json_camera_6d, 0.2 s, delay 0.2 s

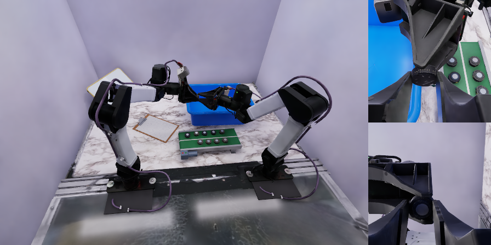R 82 -124 837, -87 -38 32, -9 75 65, 28. L 56 -124 827, 99 3 12, 7 66 -75, 27. Camera 710, 0 -73 -68
{"right": {"position": [0.082, -0.124, 0.837], "rotation": [0.493, -0.539, 0.683, -0.086, 0.751, 0.655], "gripper": 0.028}, "left": {"position": [0.056, -0.124, 0.827], "rotation": [0.103, -0.753, -0.649, 0.072, 0.657, -0.751], "gripper": 0.027}}

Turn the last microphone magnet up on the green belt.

{"right": {"position": [0.082, -0.124, 0.837], "rotation": [0.493, -0.539, 0.683, -0.085, 0.751, 0.654], "gripper": 0.015}, "left": {"position": [0.056, -0.124, 0.827], "rotation": [0.103, -0.754, -0.649, 0.072, 0.656, -0.751], "gripper": 0.019}}
